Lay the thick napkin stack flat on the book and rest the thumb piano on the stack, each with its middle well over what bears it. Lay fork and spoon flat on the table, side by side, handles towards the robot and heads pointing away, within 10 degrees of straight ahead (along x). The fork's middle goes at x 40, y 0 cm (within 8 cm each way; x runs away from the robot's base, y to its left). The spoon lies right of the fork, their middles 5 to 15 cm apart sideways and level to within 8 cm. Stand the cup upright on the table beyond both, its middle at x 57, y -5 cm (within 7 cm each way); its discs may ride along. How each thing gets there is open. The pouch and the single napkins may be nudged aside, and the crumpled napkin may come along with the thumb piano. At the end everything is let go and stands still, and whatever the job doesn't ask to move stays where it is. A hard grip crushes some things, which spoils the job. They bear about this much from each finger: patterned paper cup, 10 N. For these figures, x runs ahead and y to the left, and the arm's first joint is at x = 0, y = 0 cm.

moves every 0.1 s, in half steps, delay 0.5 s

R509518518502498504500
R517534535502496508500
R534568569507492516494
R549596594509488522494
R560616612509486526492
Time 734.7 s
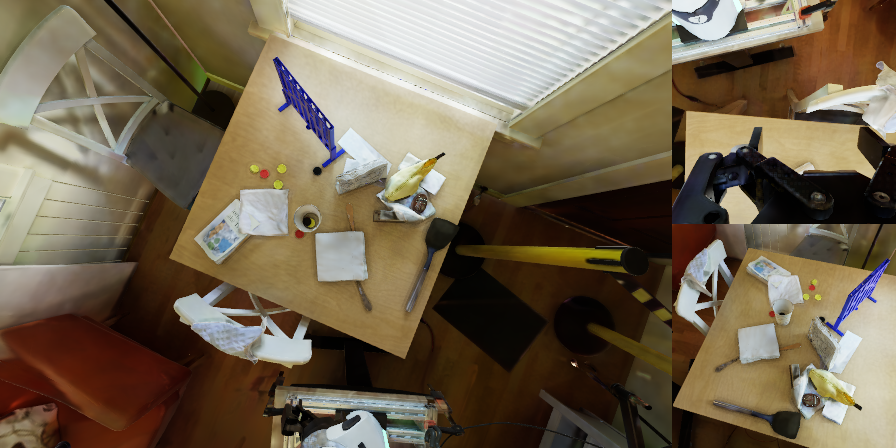C586 R488649156490598484405495529088e514576049

R562628620507484528500
R560630626507484530493
R556630630507484530500
R556626632509484530493
R557622638509484530500
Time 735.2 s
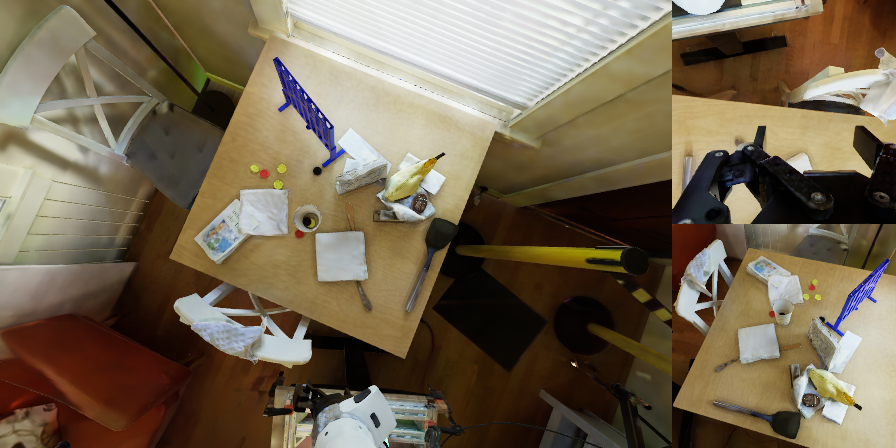C586 R493657166485598489404488525081e515573056

R557620642511484530492
R559622646511484530500
R561626650511484528493
R563628652511484528500
R563626648513484528492
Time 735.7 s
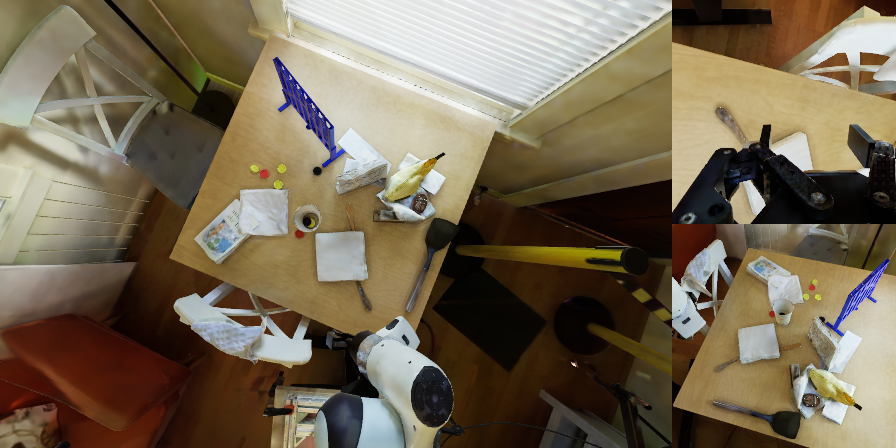C586 R504681187469595492406470515071e519567084

R561624644513484528500
R546598619509486524500
R533574597507488520500
R514540568506492514500
R502514546504494510500
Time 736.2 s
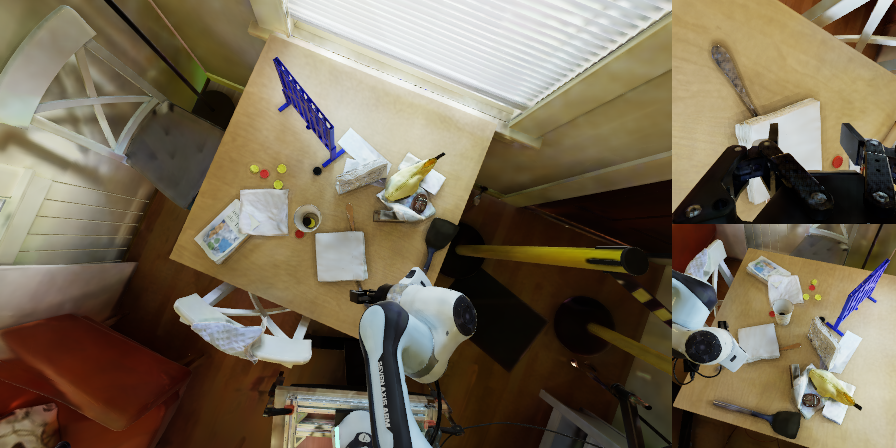C586 R515702210454588495411454504061e522572119

R495496528504498508500
R495488518504498508500
R494488510504500506500
R496490508502500506500
R498494504
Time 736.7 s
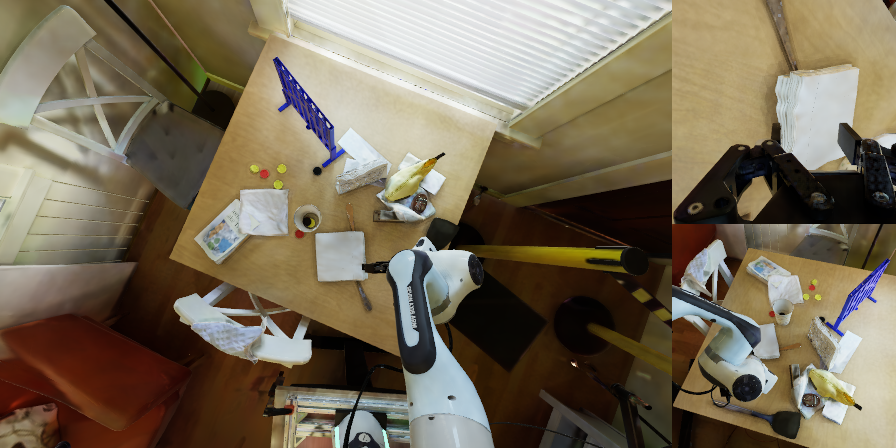C586 R524720226445584495416445496057e527587143

R498496502
hold
hold
hold
hold
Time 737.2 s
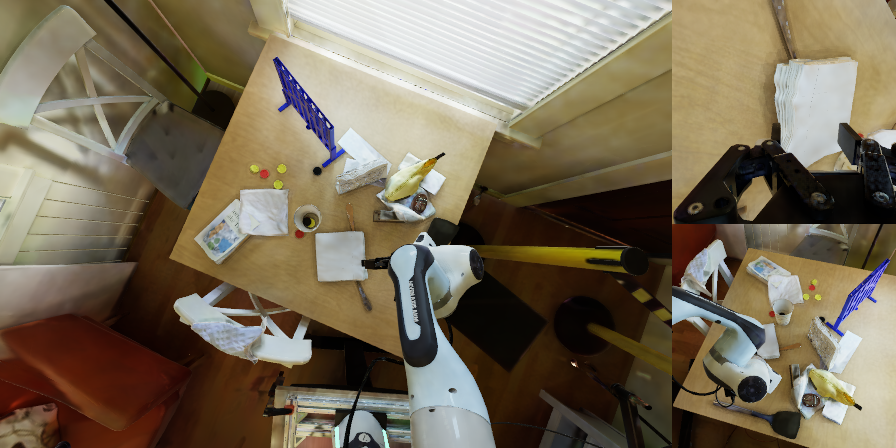C586 R523719228444582495418443494057e528589144

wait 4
R492518500500500508500
R484536501499500518500
R476556501499498526500
R476568501497498530500
R480564503499498522500
R484554507499500516500
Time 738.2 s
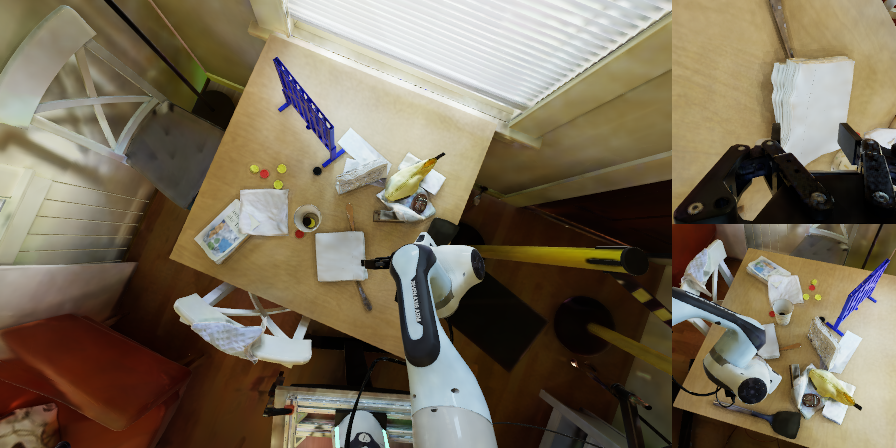C586 R522719229442582495419442494057e529590145

R482538507500500508500
R480526507
R480514505
R480508505
R488504504
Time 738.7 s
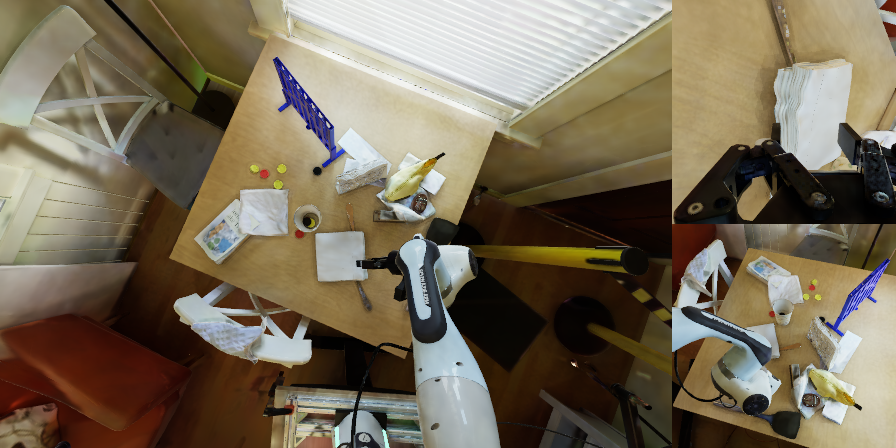C586 R518728227431572494428431495057e533596150

R494504502
R500504502502500496460
R500506502502500496460
R502506502502500496460
R502506502500502496460
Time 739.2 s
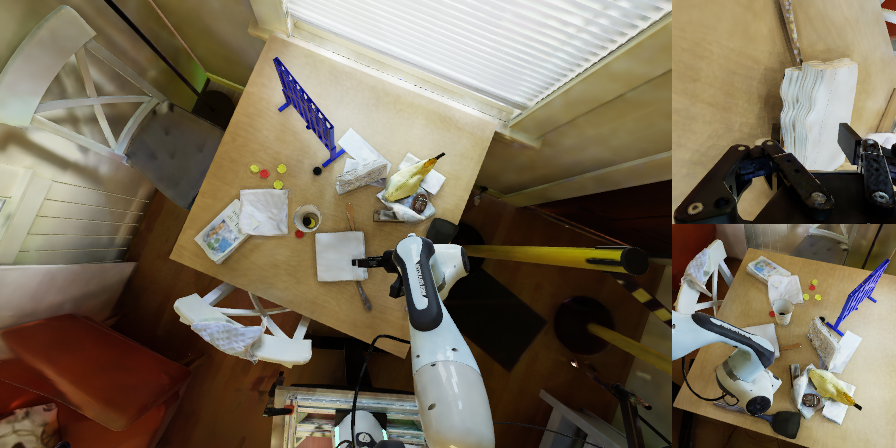C586 R514732228428570494431428495057e534600153

R500504500500500496465
R498504500500500498474
R498504498500500498476
R500502498500500498476
R500502498500500498476
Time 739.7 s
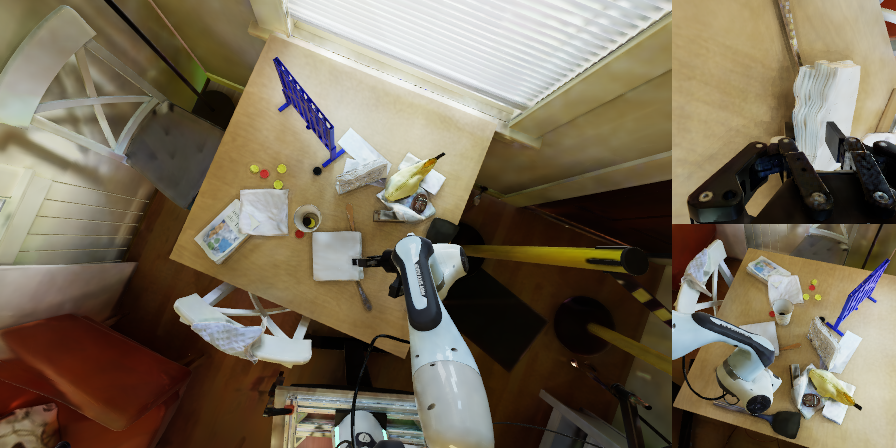C586 R514732228428569494431428494035e534600153

R500502496
R500502496
R500502496
R502500494
R502482494
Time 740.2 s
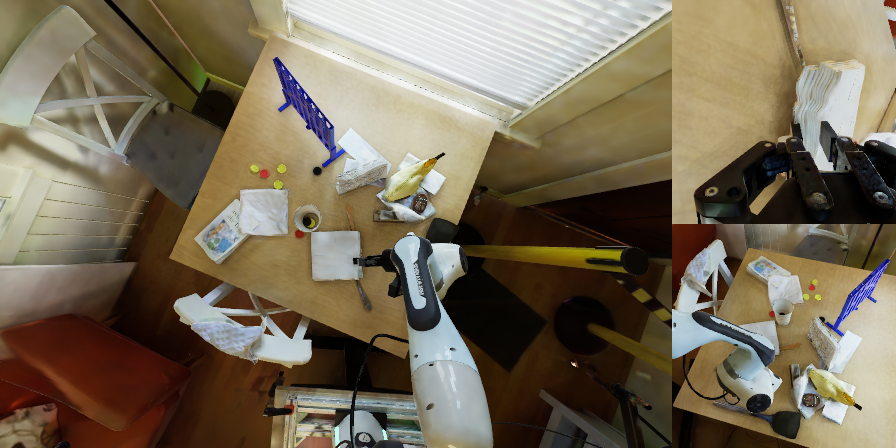C586 R514733229429570494430429494024e533600153

R502464494
R498438494
R494414494
R478384489
R459364483
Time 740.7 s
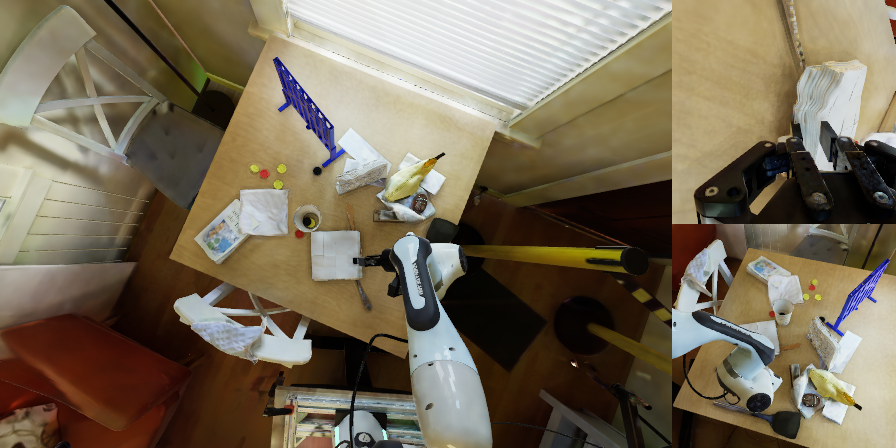C586 R514733229429571494430429494023e533600153

R449350478
R443342472494500500490
R455332469494500498490
R467324467494498498490
R485320466494498498490
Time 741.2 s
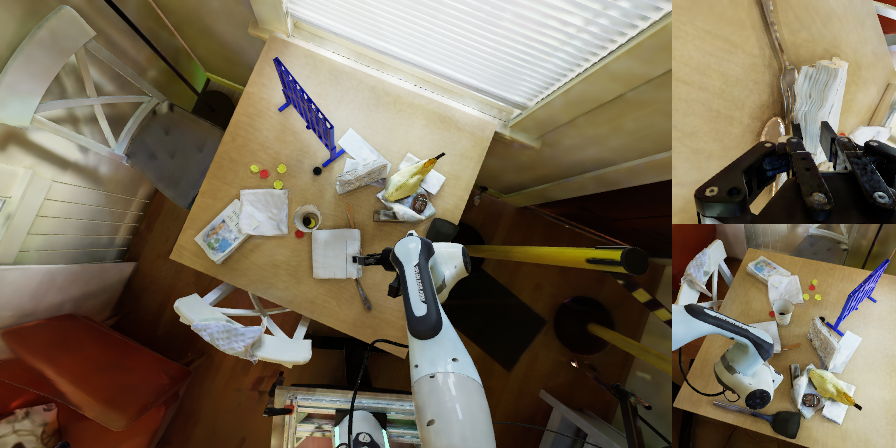C586 R512724231429571496430429493023e532596150

R497318468494498498490
R505348470492498498490
R511378472492498496490
R515424475492498496490
R515460479492498496490
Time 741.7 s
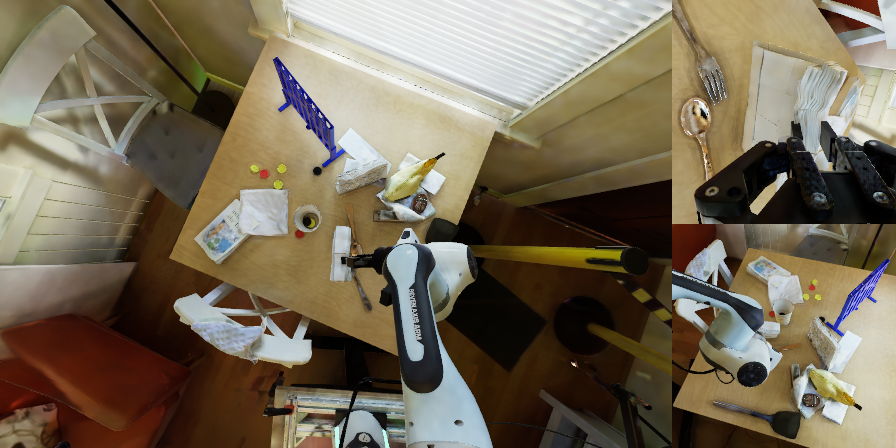C586 R503697231429570497430429493023e527583138

R515482483492498498490
R515490483492498498490
R515490483492498498490
R516490485492498498490
R514490490494500498490
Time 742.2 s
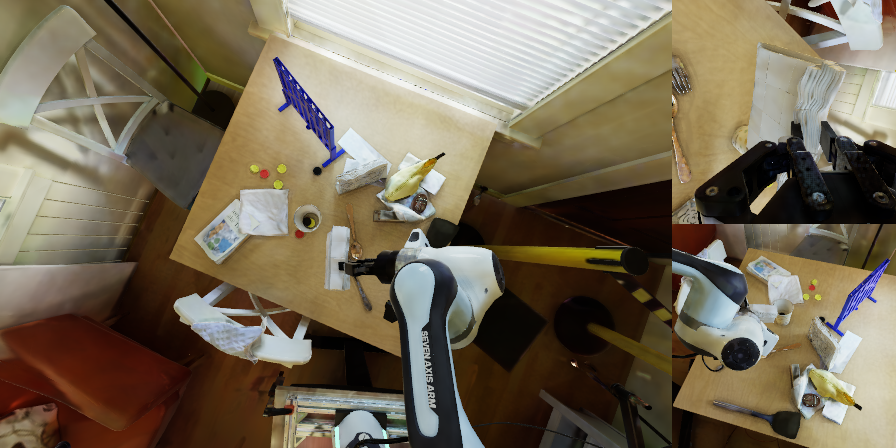C586 R501674230429570497430429492023e525575126

R508488496
R504490500
R500492500
R498494500
hold
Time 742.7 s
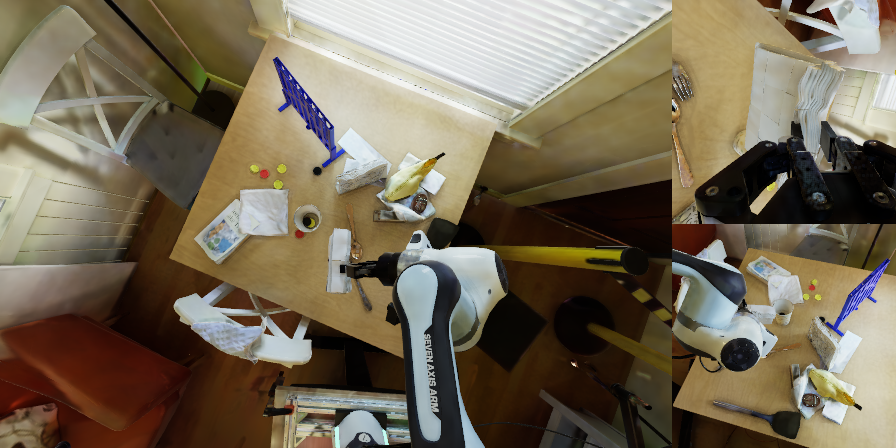C586 R502674228429570495430429494022e525575126

hold
hold
hold
hold
hold
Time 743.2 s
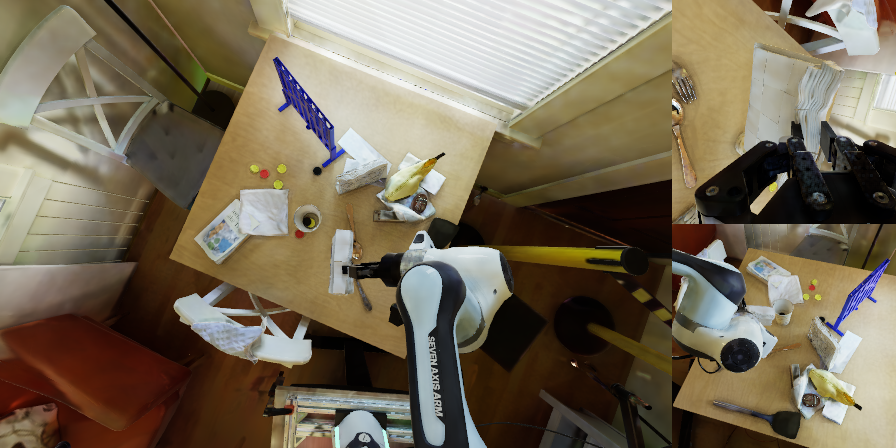C586 R503672227429570494430429495022e525575125

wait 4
R472502503500496500490
R442500506500492500490
R390500510500484500490
R350498515500480498490
R323500524502476498490
R311504532502476498490
R313514536502478498490
R317524540502480498490
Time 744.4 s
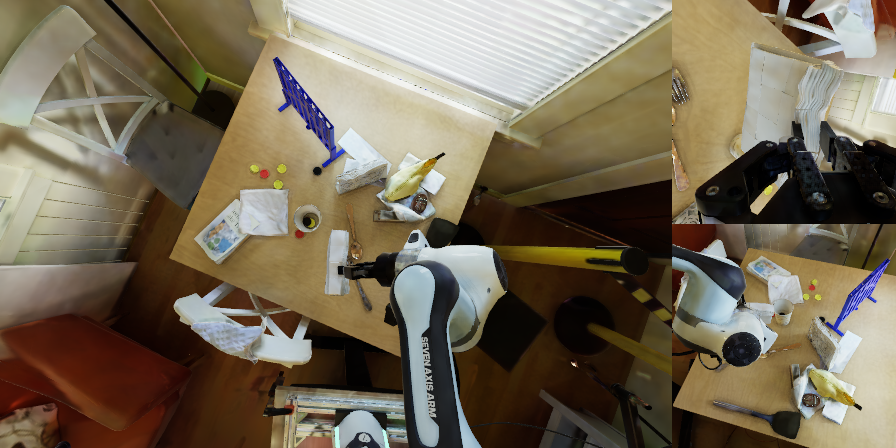C586 R498672227429570492430429493022e524575125

R319534542502482498490
R319540544502482498490
R317544544502484498490
R315546546502484498490
R313548548500486498490
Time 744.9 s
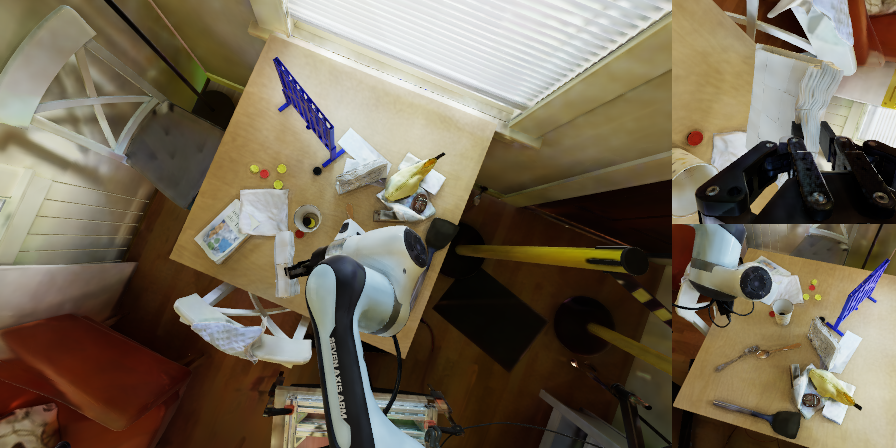C586 R464669227432571481432429482021e517577129

R311550548500486498490
R310550550502486498490
R308552550502486500490
R331574546502488500490
R355594541500490500490
